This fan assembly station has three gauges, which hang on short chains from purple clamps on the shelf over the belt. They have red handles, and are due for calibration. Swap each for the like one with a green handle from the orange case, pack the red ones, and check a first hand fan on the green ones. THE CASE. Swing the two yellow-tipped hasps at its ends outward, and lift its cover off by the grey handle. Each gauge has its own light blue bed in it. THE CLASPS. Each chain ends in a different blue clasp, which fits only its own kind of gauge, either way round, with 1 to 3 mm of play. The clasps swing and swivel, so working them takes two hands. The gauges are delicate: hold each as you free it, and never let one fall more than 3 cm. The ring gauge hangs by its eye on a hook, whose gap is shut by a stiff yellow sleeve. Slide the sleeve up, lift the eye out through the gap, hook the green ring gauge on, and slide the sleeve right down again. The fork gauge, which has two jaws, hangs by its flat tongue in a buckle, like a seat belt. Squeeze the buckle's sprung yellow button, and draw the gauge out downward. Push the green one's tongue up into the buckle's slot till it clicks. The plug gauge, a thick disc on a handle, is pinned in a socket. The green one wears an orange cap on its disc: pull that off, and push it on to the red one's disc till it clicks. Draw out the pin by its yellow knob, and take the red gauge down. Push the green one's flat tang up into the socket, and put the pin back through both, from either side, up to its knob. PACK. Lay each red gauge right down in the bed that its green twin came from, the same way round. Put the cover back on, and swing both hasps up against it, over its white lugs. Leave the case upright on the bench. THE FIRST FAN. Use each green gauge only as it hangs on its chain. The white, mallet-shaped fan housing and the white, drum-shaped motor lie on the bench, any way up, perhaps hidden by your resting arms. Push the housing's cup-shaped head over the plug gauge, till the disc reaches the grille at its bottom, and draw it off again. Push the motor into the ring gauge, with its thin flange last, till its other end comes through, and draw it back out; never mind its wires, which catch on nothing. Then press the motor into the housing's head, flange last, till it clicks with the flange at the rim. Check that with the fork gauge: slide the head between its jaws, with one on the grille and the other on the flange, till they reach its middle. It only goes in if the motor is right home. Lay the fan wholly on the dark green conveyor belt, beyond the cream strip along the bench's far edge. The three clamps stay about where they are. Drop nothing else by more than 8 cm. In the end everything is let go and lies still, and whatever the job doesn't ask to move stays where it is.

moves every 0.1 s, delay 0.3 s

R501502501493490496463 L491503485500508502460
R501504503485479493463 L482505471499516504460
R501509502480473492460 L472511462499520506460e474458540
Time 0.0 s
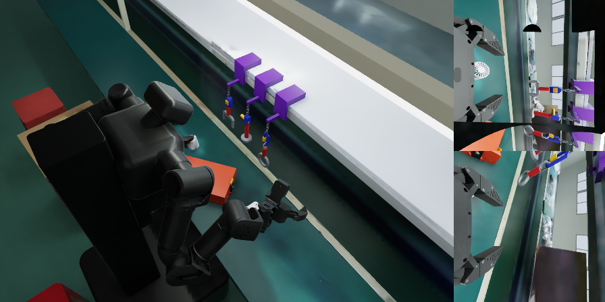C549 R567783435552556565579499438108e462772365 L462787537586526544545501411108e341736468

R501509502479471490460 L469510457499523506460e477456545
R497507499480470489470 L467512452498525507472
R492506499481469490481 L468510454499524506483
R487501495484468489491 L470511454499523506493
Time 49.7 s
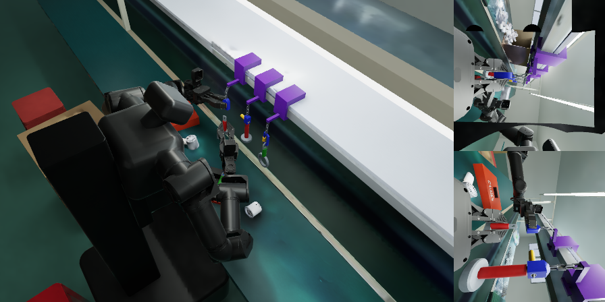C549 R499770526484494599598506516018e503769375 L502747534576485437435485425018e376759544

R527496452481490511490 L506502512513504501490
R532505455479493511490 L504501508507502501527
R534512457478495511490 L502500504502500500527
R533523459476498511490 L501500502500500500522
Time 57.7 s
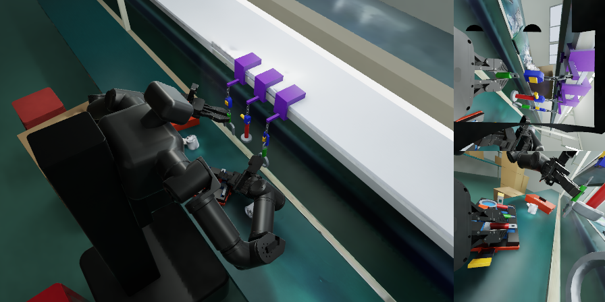C549 R495809483449559562569572488018e521752365 L504772540596523482482499402018e359756533

R500507499496500500490
R500508499497499500490
R501509498497500500490
R500500500500500500490
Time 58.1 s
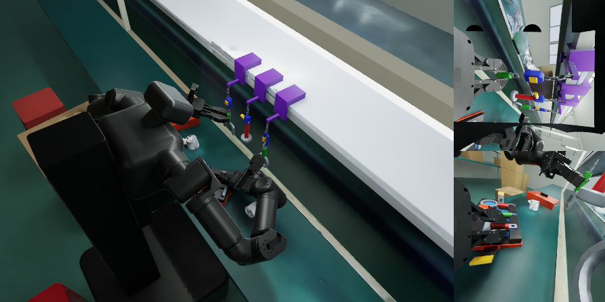C549 R495811482447563557566573481018e522753368 L504772540596523482482499402018e359756533

R500500500
hold
hold
hold
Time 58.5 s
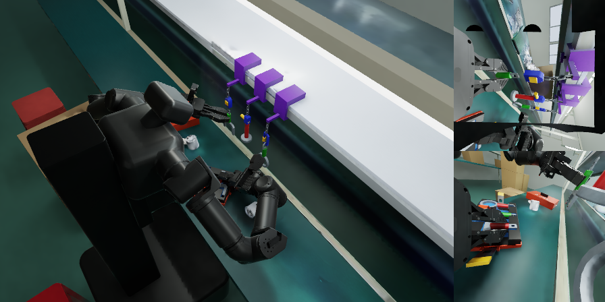C549 R494811483446563556565573481018e522754369 L504772540596523482482499402018e359756533

R501495499501501500490
R501490499
R502489499507503500490
R503490500513506499490
R501495495512506499490
R499496494510505500490
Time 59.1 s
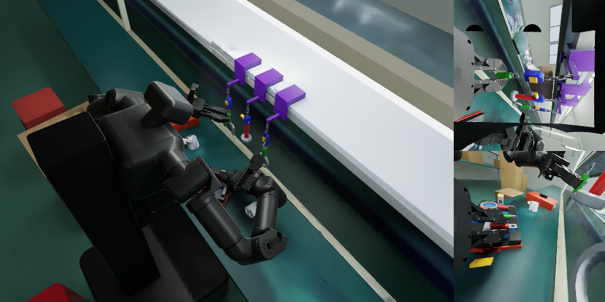C549 R495809483447561559565574483018e521753367 L504772540596523482482499402018e359756533

R499498496505503500490
R498500497
hold
hold
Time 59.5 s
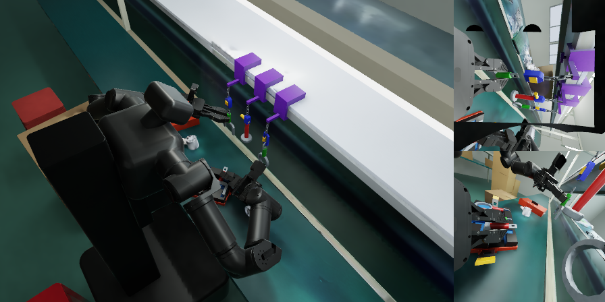C549 R496806482453551572565575490018e517749356 L504772540596523482482499402018e359756533

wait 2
R499502500499499500490
R499505500
R499505501498499501490
R498506501
R500505502498498500490
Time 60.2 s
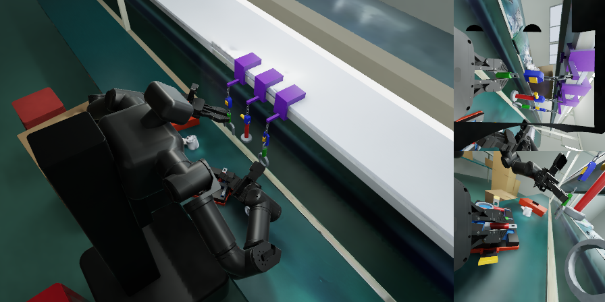C549 R496806482453551572565575490018e516749356 L504772540596523482482499402018e359756533

R499505501
R499502503
R498502501
R497502501
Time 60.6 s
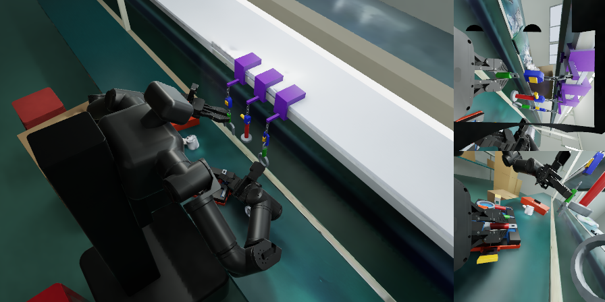C549 R496809482451553569565575489018e517750358 L504772540596523482482499402018e359756533

R497502501
R498503500
R500504498
R499505497499500501490
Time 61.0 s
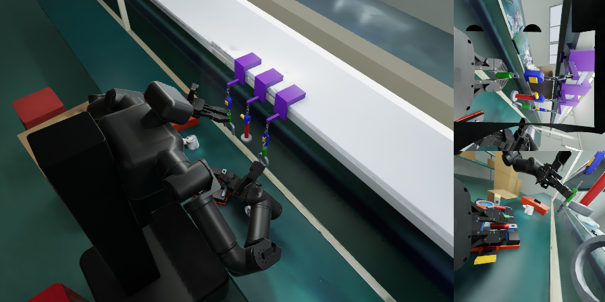C549 R495809482451553570565575489018e517751359 L504772540596523482482499402018e359756533

R498505496497500501490
R499508496493500502490
R499510497491500503490
R500509498493500502490
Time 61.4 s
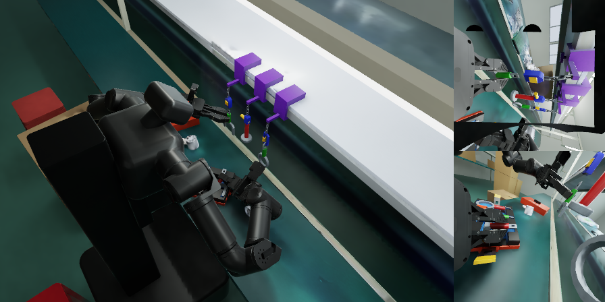C549 R495809482451552570565575489018e517751359 L504772540596523482482499402018e359756533

R499510498495499501490
R500511498496499500490
R500510498497500500490
R501509497
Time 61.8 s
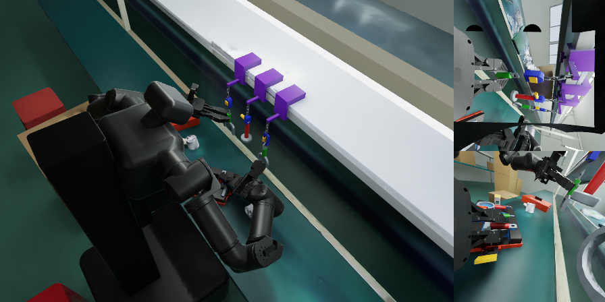C549 R495811482449556565562577482018e518753362 L504772540596523482482499402018e359756533

R500500500500500500490
hold
hold
hold
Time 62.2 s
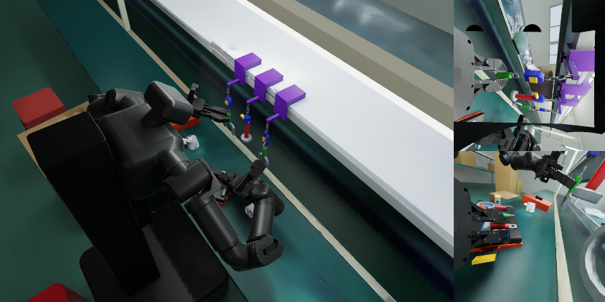C549 R495811482448556564561577482019e518753363 L504772540596523482482499402018e359756533

R500495500501500500490
R501490499502501500490
R502488500508503500490
R502491499513504499490
R500496496512504500490
R499496496510504501490
R499498497505502500490
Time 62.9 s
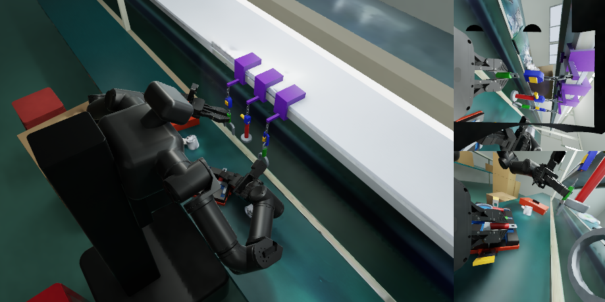C549 R496807483451551571562578487019e517751359 L504772540596523482482499402018e359756533

R498501498
hold
hold
R499501501499499500490
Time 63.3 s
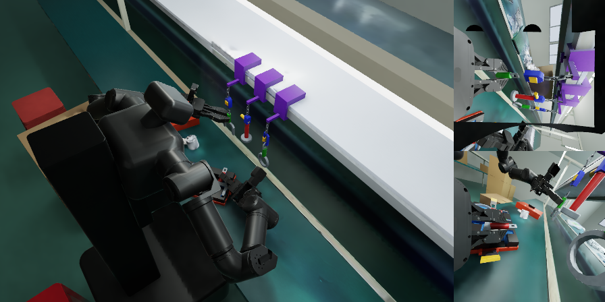C549 R496806482454543578561579493019e513749353 L504772540596523482482499402018e359756533

R499504501
R499504502499499501490
R499505501498499501490
R499505502498499500490
R499504502
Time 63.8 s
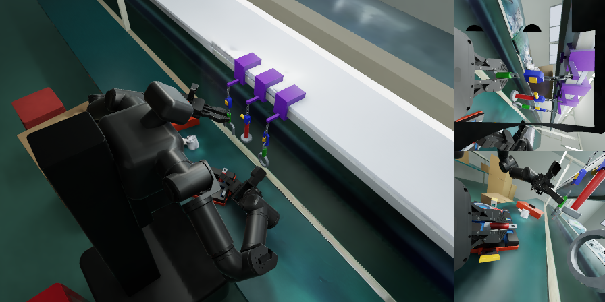C549 R496807482453544577561579493019e513749354 L504772540596523482482499402018e359756533

R499502501
R498502501
R497502501
R497502501
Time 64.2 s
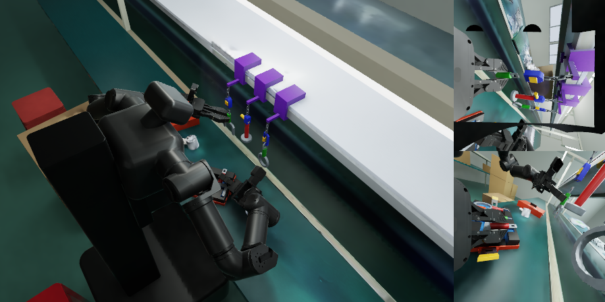C549 R496809483452545575561579492019e514751355 L504772540596523482482499402018e359756533

R498503500
R500504498
R499504497498500501490
R499505496497500501490
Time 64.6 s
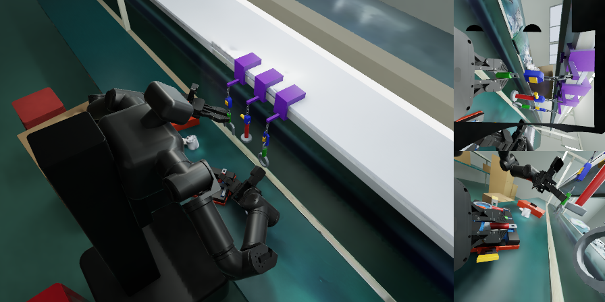C549 R495809483452545575562578493019e513751355 L504772540596523482482499402018e359756533

R499508496494499502490
R499510497491499503490
R500509498492500502490
R499510497495500501490
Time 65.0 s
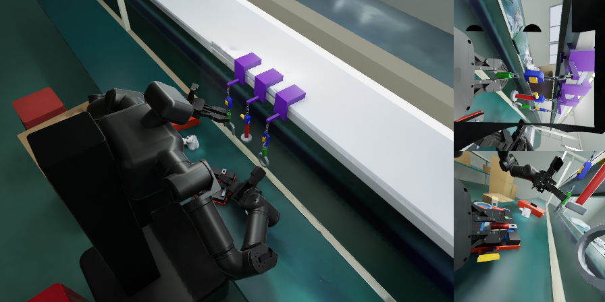C549 R495809482451546574560579491019e514751356 L504772540596523482482499402018e359756533

R499512497496500500490
R499512497496500500490
R499510496497499500490
R499509495
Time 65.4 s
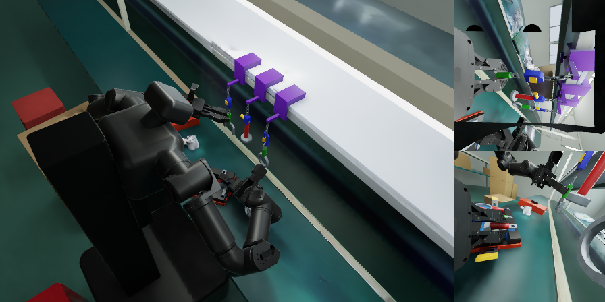C549 R495810483450549571558580486019e515753359 L504772540596523482482499402018e359756533

R499509495
R499509495
R499509495
R499509495
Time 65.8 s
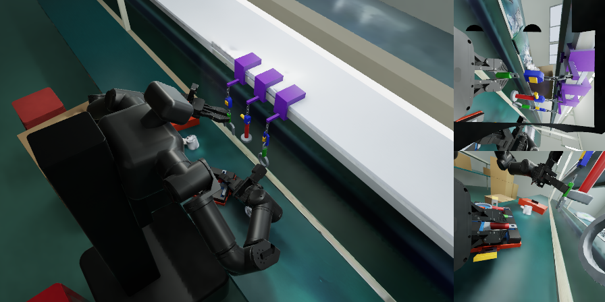C549 R495811483449549570558580485019e515753360 L504772540596523482482499402018e359756533

R499509495
R499509495
R500501496500501499490
R500493496503501498490
R501487497508502498490
R502484500512503497490
R499493498507502499490
R497500497
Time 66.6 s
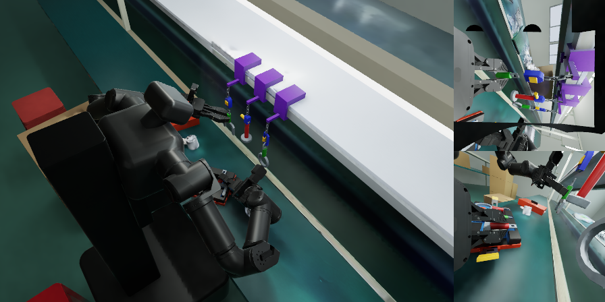C549 R496809483451547573559580488019e515751357 L504772540596523482482499402018e359756533

hold
hold
hold
hold
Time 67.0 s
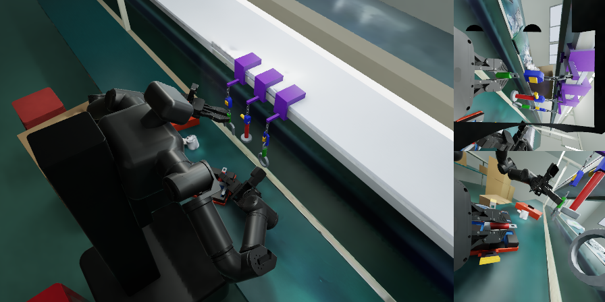C549 R496806482453542578560580493019e513749353 L504772540596523482482499402018e359756533

R499505501496499501490
R499511502492499503490
R499510505491499504490
R499510505491498504490
R499506503495498502514
R499502502499499500508
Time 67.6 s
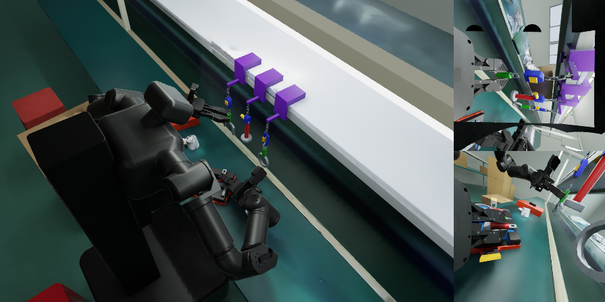C549 R496809482452547574558581487019e514751356 L504772540596523482482499402018e359756533

R499501501500500500506
R501503501
R506497493497501492508
R511491486494501485508
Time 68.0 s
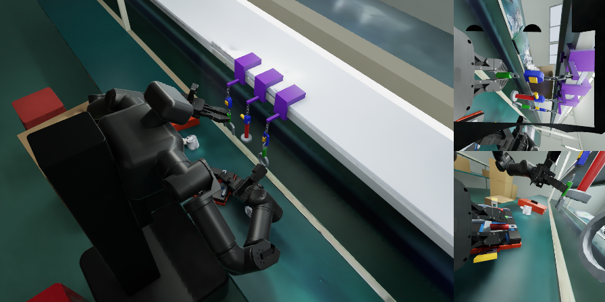C549 R495810483449549570556581484024e516753360 L504772540596523482482499402018e359756533

R505489489490497483506
R498493497486495483500
R495492504485494483500
R494492506485494483500
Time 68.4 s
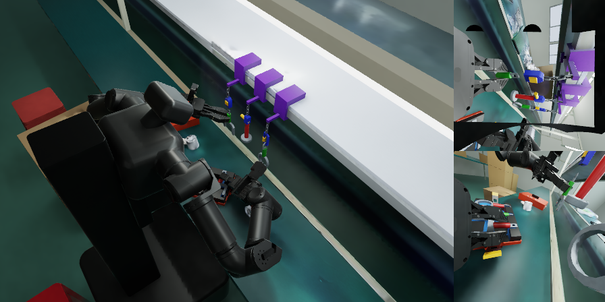C549 R498809480457561567567571477031e517750359 L504772540596523482482499402018e359756533

R494493507485494483500
R493493507485493484500
R493494506484493484500
R494495506484494483500
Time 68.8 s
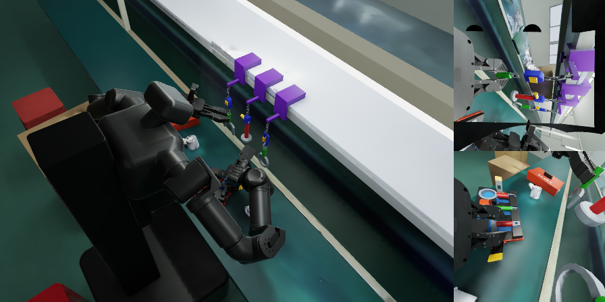C549 R498808479473585546583544467032e524753372 L504772540596523482482499402018e359756533

R494496506485494484500
R494496505486494486500e538451558
R501497502492495490500
R506498501498497494500
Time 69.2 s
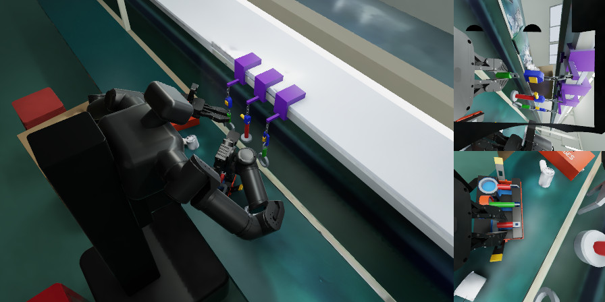C549 R496806480493597522593515466032e530754393 L504772540596523482482499402018e359756533

hold
hold
hold
hold
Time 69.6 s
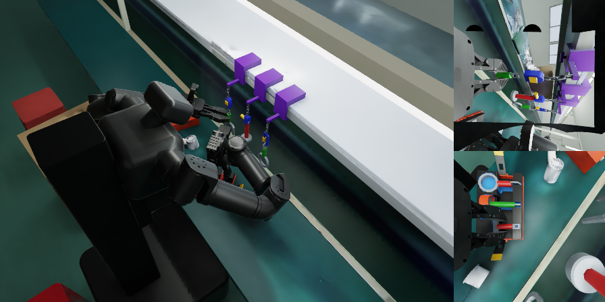C549 R495805481502599513595502469032e538744406 L504772540596523482482499402018e359756533

R500507501501500500500
R500514501503500499500
R500518499
R498517498e506489502
R500510499499500501468e510482505
R505501499499499499468
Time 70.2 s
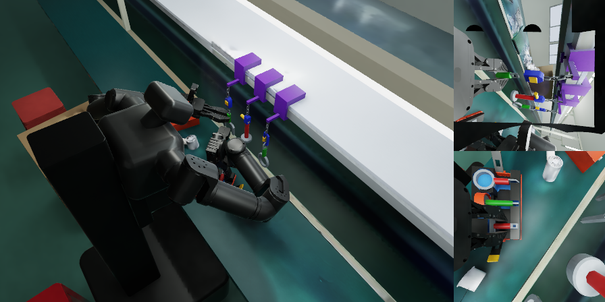C549 R496809482504599516595501469032e537744405 L504772540596523482482499402018e359756533

R502500499500500499478
R500501499500500500483
R499501499500500500483e506489503
R500500499500500500483e506488503
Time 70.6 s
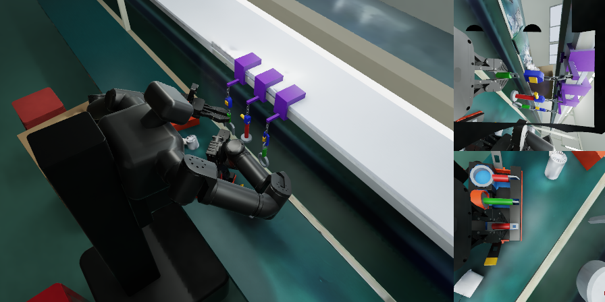C549 R495812482503599515595502470018e539741406 L504772540596523482482499402018e359756533

hold
hold
hold
hold
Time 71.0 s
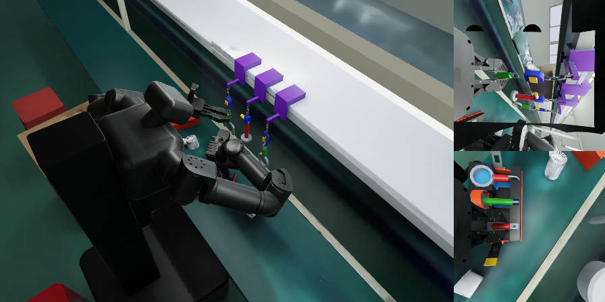C549 R495812481503599515595502470018e541738407 L504772540596523482482499402018e359756533

hold
hold
hold
hold
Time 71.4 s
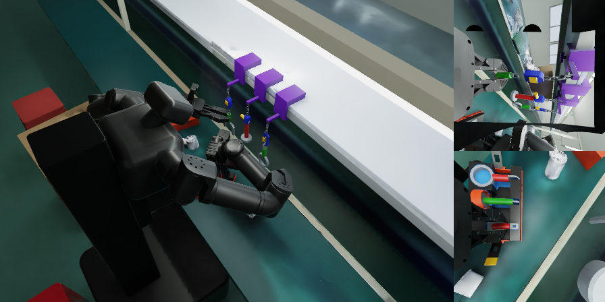C549 R495812481503599515595502470018e541738407 L504772540596523482482499402018e359756533

hold
R499499500501501498490
R499498500502502496490
R497500496
R496501495e505489499
R498501495e507485501
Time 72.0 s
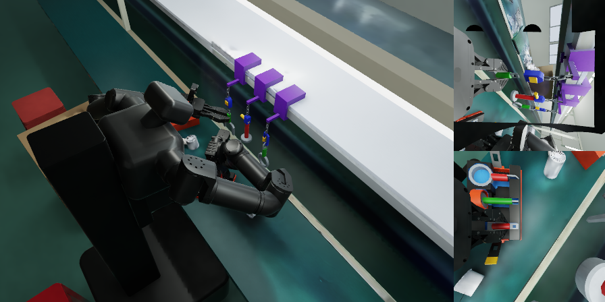C549 R496811482506598516595500468018e541738407 L504772540596523482482499402018e359756533

R498503496497500501490
R499505498495500502490
R499504501497500501490
R499504501498500500490e503488511
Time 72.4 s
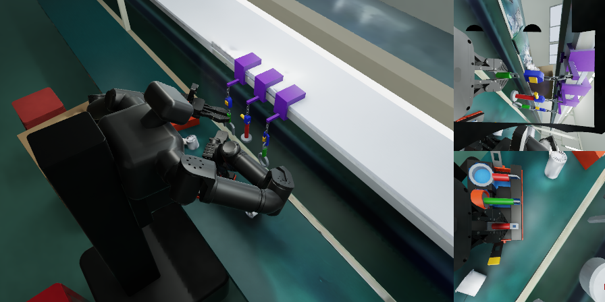C549 R495812480506598516595499468018e542735407 L504772540596523482482499402018e359756533

R499506501497500501490e504486513
R500504501
R500500500
R500500500
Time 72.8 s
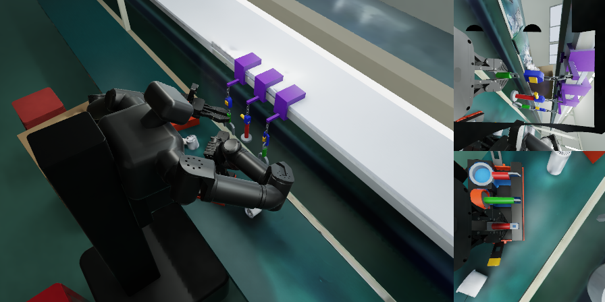C549 R495814480504599510595499468018e543733410 L504772540596523482482499402018e359756533

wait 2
R500500500500500500514
R500500500500500500513
R500500500500500500511
Re503490504
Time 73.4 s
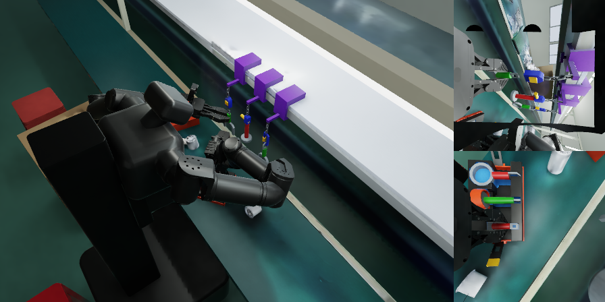C549 R495814480504599510595500468019e543731412 L504772540596523482482499402018e359756533

R500484500e506481503
R500467500501500499500
R501461522511500499512
R502461542519500500512
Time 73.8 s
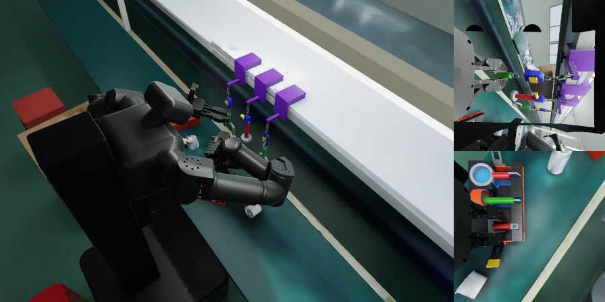C549 R495813479503600509595500468029e544729412 L504772540596523482482499402018e359756533

R502463551522500500523e503488497
R503465555524500500517e502494498
R503464551524498498511
R503462546524497496500
